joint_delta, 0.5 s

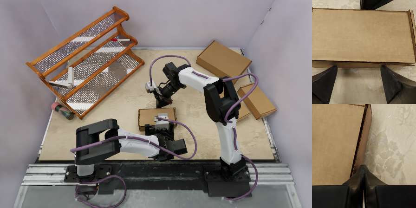R joints 29 129 97 -55 -50 -71, 320 -2 43, -34 69 -64, 94 29 -19, 0. L joints -79 110 59 -27 -64 -77, 201 -5 39, 89 8 -44, 9 -100 0, 76. Camera -114 13 861, 48 -1 -88, 0 -100 1

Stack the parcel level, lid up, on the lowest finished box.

R500509506493504499500 L514503494536496529501
